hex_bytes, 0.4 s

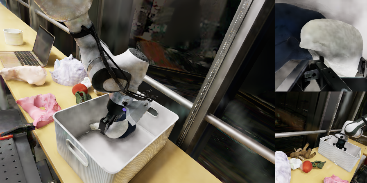R -18 479 518, -16 98 10, -44 2 -90, 56. Camera 538, 11 48 87, 98 -22 0

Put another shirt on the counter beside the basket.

7F28047C180B8087F6EED
